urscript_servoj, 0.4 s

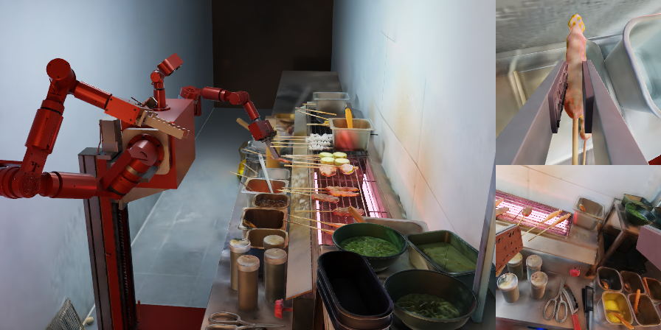R joints 138 33 -45 -106 125 100 20, 181 -484 531, 93 -2 -38, 10 -96 27, 94. L joints 18 -5 -18 -118 -98 52 -8, 366 529 129, 52 -32 -79, -28 -94 20, 11. Camera 477 -1712 904, -10 93 -34, 99 11 0
servoj([2.4103, 0.5826, -0.7916, -1.8459, 2.1867, 1.7416, 0.3570]) # right
rq_move(0) # right
servoj([0.3130, -0.0928, -0.3122, -2.0622, -1.7175, 0.9111, -0.1432]) # left
rq_move(226) # left

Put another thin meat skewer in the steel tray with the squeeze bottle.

servoj([0.4899, -0.0917, -0.0326, -2.1074, -1.3764, 0.4556, -0.2400]) # left
rq_move(241) # left
